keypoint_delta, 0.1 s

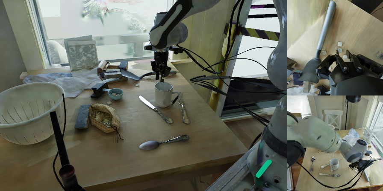R 90 526 983, 0 100 0, 61 0 -80, 37. Camera 558, 0 54 84, 100 0 0

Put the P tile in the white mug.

R494519505499500502506499496
